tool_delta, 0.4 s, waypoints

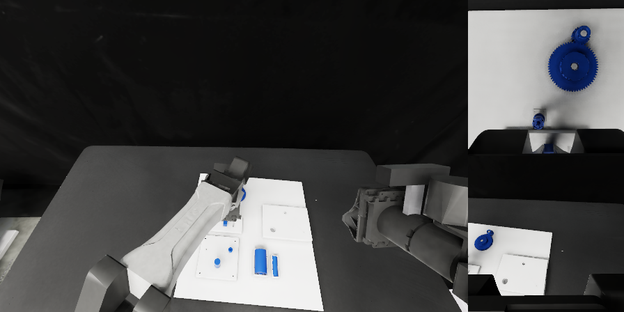R 273 399 159, -5 66 75, 100 0 7, 31. L 0 600 233, 0 95 31, 100 2 -7, 10. Camera 632, 3 77 63, 100 -4 0

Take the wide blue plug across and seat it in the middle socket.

R500500500500500500499 L505501493499500500516
